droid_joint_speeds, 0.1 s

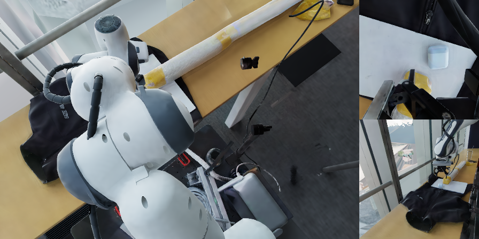R joints 8 42 -20 -104 22 143 48, 629 -121 108, -1 0 -100, 95 31 0, 78. Camera 142 6 1091, 25 -18 -95, -58 -81 0

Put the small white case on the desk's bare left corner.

[0.02, 0.00, -0.02, 0.00, 0.02, -0.01, -0.01, 0.12]
